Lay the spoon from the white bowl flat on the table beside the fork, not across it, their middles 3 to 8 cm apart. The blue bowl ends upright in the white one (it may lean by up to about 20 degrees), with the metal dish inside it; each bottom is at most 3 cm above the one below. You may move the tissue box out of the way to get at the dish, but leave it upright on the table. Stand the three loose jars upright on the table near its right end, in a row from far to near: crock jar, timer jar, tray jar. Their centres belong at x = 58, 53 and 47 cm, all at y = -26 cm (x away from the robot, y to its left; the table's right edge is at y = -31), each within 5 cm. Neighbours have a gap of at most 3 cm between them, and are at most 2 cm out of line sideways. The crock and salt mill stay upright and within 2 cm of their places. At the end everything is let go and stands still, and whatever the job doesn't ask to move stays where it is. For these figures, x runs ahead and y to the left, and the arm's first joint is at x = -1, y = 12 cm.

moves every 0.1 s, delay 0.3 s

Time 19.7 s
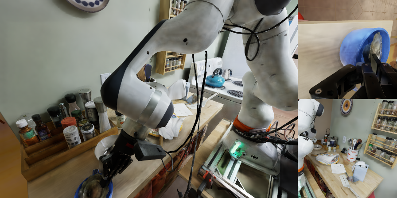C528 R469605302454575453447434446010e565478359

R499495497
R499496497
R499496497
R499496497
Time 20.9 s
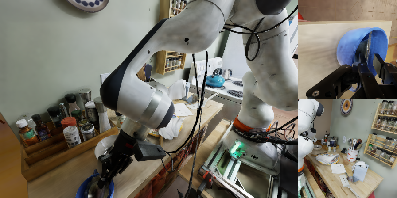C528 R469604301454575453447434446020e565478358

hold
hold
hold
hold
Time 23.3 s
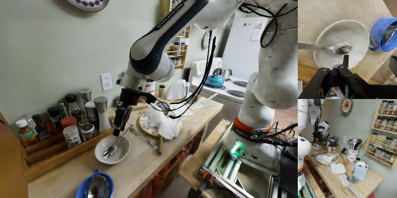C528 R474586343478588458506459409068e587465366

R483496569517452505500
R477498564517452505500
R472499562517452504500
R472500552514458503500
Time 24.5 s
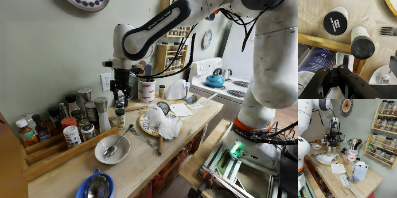C528 R465580387492599489585501447068e580469376

R497504501
R498502500
hold
R500498498
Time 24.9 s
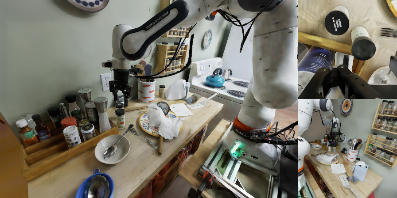C528 R465581388493599488587500450068e578470377

R500498498
R501498498
R502499499
R502499500
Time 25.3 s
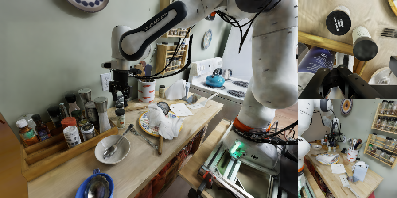C528 R464582388493599488587500451068e578471377

R502499500
R502499500
R502499499
R502499499
R501508497
R501517496
R500525495
R498532495
R495533497
R494532498
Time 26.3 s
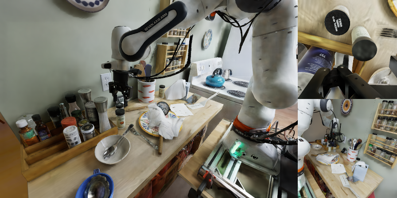C528 R465583387495599488587499451068e577471377

R493530499
R493528499
R493527499
R493527499
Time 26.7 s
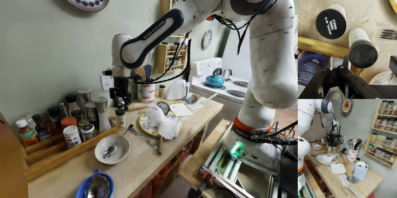C528 R465591385495599486587498451068e574473378

R493526500
R494525500
R494519501
R495514501
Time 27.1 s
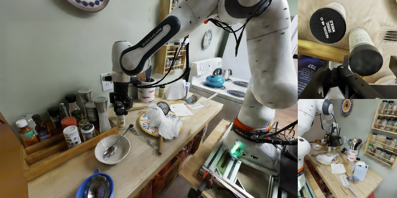C528 R465597384495599486587497451068e572475379

R495509502
R495507502
R495506502
R495506502
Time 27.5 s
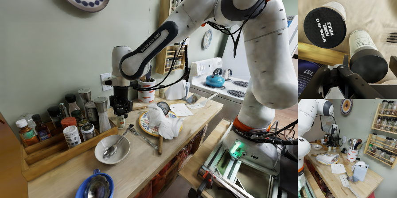C528 R465601384495599486587497451068e570477380

R497506501
R498505501
R499503501
hold
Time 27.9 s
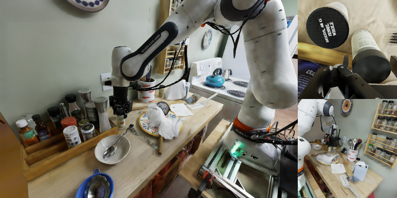C528 R463602385494599488587499451068e570477380

hold
hold
hold
hold
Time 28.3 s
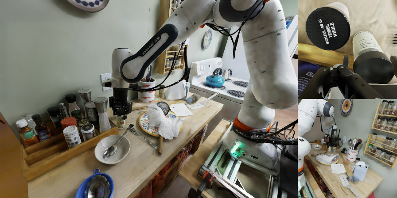C528 R463603385493599488587500450068e569478380

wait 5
R500499500499500500460
R500499500499500500460
R500499500499500500460
R500499500499500500460
R501499500499500500460
R501499499499500500460
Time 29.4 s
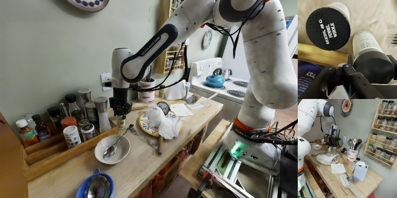C528 R463603385493599488587500450050e569478380

R500499499499500500460
R500499498
R500499497
R500499497
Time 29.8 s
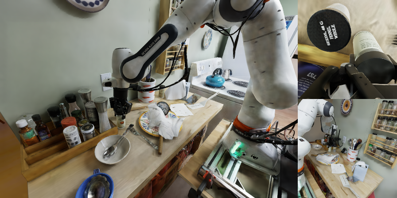C528 R463603385493599488587500450050e569478380

R500499497
R500499498
R500499498
hold
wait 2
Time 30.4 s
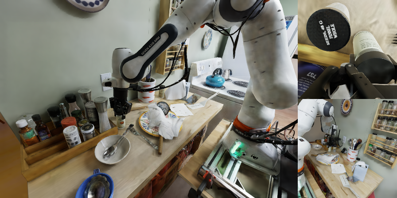C528 R463602385493599488586500450050e569478380

hold
R504489501
R507479501
R519462498500501499490
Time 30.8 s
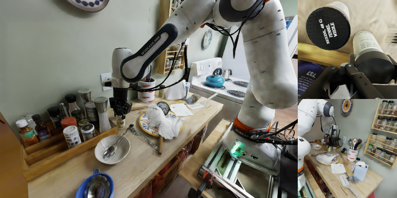C528 R463602385493599487587500450050e570477380

R531448496501502499490
R548436498501503499490
R561430500502504499490
R572431509502505500490
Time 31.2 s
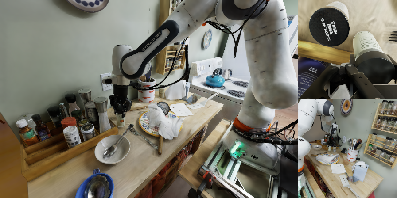C528 R465596384493599486586499449050e575474378

R578435517502506500490
R582446530503510500490
R583456539503513500490
R580469550502516500490
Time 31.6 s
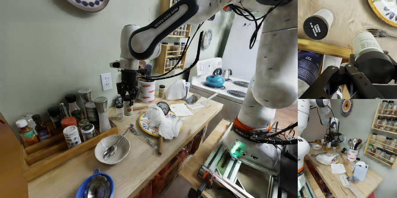C528 R477578385493599485585498447050e588465372

R577478556501516500490
R573488561501516501490
R568494563501516501490
R567497562501515501490
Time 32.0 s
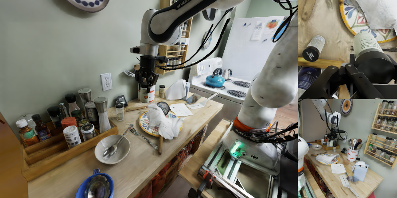C528 R498565397492599488578498437050e607459362

R566497561501515501490
R567496559501515501490
R568494559501514500490
R571492557501513500490
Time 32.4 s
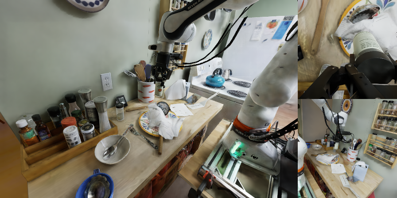C528 R518564417490599489566499425050e616458358

R573491556502513499490
R574489554502513499490
R575489552502512498490
R576488550502512498490
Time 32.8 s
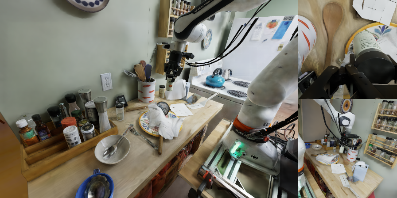C528 R540563438487599490553499415050e620458357

R577486549501512498490
R577484549501512498490
R577483550501512498490
R576487553501513498490
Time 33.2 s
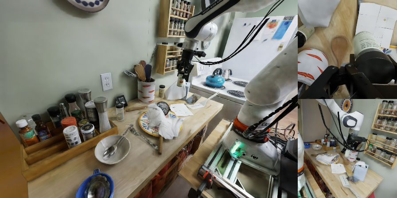C528 R562561454486599493541499409050e623458357

R575493556500514498490
R570506562500515497490
R566516568499516496490
R553530572499517496490
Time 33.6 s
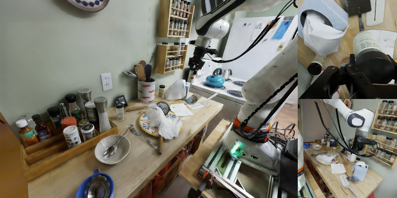C528 R581557465484599496530501405050e624458358

R542540575499519497490
R527552576500519497490
R518559575500519497490
R508562570500519496490
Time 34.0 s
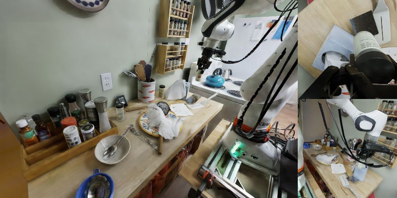C528 R600561481483599497514500401050e622459369

R502562565500518496490
R499552555501516496490
R497542546501513497490
R498525533502509497490
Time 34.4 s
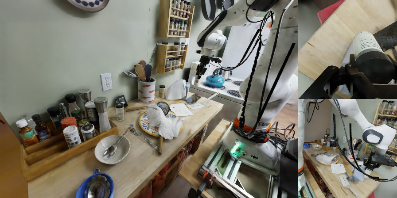C528 R604579499483599499495498400050e613464390

R499511524502506497490
R501502518502505498490
R501498514502504498490
R502499512502504498490
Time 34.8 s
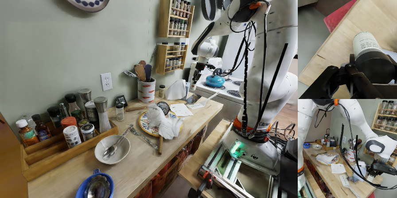C528 R603590507484599499487497401050e608470401

R502500510502504498490
R503501509501503498490
R502502507
R502502504
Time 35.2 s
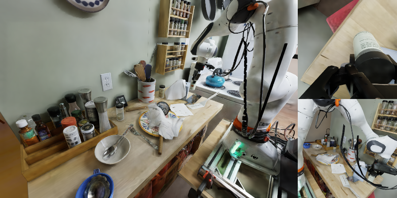C528 R602589509485599501485498401050e607470402

R502502502
R502501500
hold
R501499499
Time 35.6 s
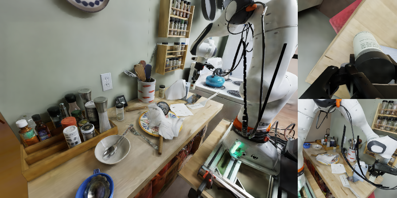C528 R603590511485599502483499402050e607471403

R501499499
hold
hold
hold
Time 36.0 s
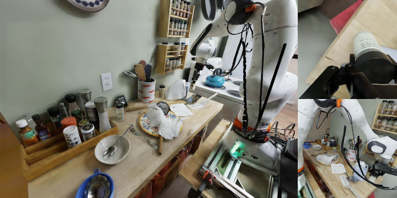C528 R603590511486599502483499401050e607471403

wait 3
R500508499
R500516499
R500525499
R499531499
R498530498
R497525499
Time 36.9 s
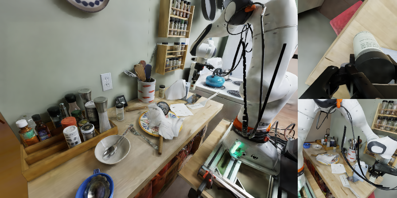C528 R603591511487599501483499401050e606472404

R497519499501499503490
R498516499502499503490
R498511499502499503490
R498508499501498503490
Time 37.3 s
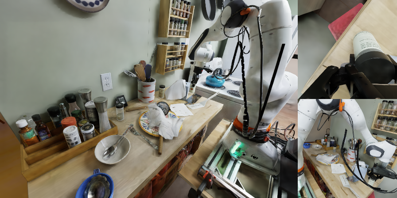C528 R603599511489599501482499402050e605474407

R498505498501498503490
R498504499501498503490
R498503499501499503490
R498503499501499503490
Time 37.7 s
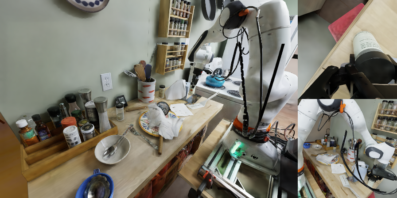C528 R603601511489599501482499402050e605475408

R499503498501499503490
R499503498
R499502498
hold
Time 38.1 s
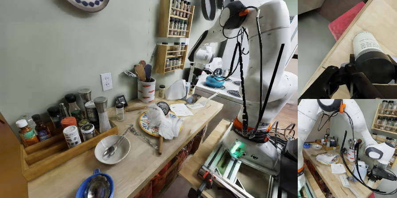C528 R603602511487599502483499401050e605475408

hold
hold
hold
R500499500500500500526
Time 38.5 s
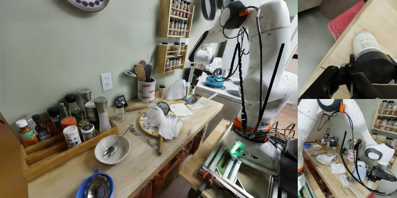C528 R603602510486599502483500401050e605475408

R500499500500500500526
R500499500500500500526
R500499500500500500519
R500499500500500500511
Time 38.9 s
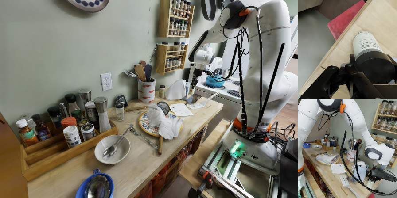C528 R603602511486599502483500401056e605475408

hold
hold
hold
hold
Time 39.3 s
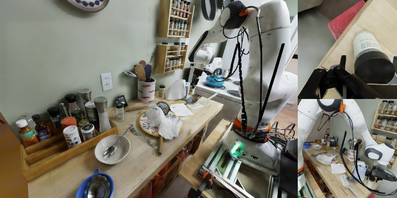C528 R603602511486599502483500401076e605475408

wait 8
R502489499
R503479499
R505464498
R508454495
R502450491498502500500
R494450488499505501500
R475451482500511503494
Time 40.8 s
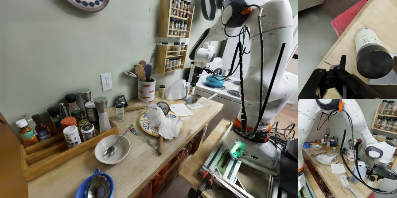C528 R603595512484599504484502401076e607472405

R460454475501515505494
R444460467501518506493
R435465463502519508500
R429476464504521508500
